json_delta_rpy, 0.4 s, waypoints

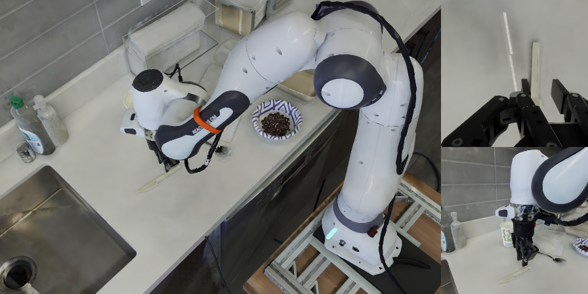R 458 263 57, -2 0 -100, -99 16 2, 32. Camera -125 633 1177, 38 -39 -84, -71 -70 0

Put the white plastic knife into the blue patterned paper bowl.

{"arm": {"position": {"x": 1.2, "y": 2.0, "z": -54.1}, "rotation": {"roll": -0.5, "pitch": -1.2, "yaw": 1.0}}}
